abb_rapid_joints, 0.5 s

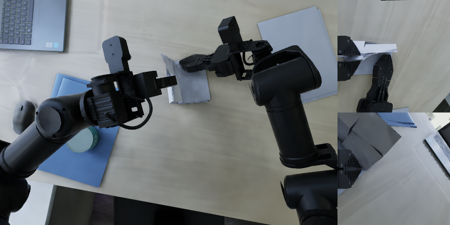R joints -26 -22 22 -89 -10 58 60, 498 -54 20, 11 76 -65, 79 -46 -40, 0. L joints -33 36 -43 -117 134 23 76, 420 -6 115, 25 -45 -86, 13 -86 49, 9. Camera 302 -4 718, 5 0 -100, 0 -100 0
T_ROB_R: MoveAbsJ [-26.2,-22.3,21.9,-89.4,-9.9,58.1,60.5], vmax, fine, tool0;
T_ROB_R: g_MoveTo 0.0;
T_ROB_L: MoveAbsJ [-32.8,36.4,-43.2,-116.9,133.8,23.2,75.5], vmax, fine, tool0;
T_ROB_L: g_MoveTo 8.7;

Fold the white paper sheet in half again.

T_ROB_R: MoveAbsJ [-26.2,-22.3,22.0,-89.4,-10.0,58.0,60.5], vmax, fine, tool0;
T_ROB_L: MoveAbsJ [-34.1,31.8,-48.4,-112.3,129.4,20.1,67.3], vmax, fine, tool0;
T_ROB_L: g_MoveTo 0.0;
